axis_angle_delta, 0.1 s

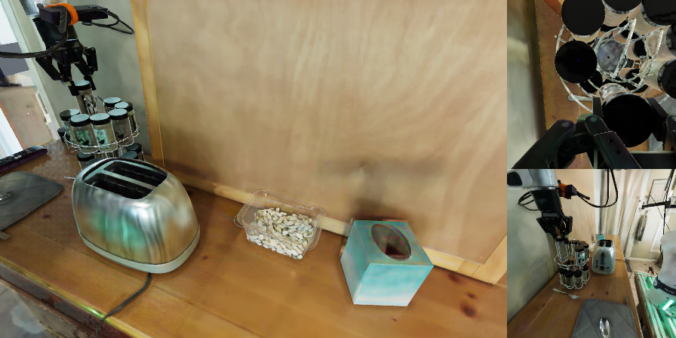R 516 156 273, 0 -21 -98, -100 -2 0, 44. Camera 87 -550 528, 75 35 -57, 45 -89 5

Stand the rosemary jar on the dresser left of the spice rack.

position: -0.7 3.3 -0.1; rotation: -0.55 -0.16 -0.82 0.2; gripper: 0.4
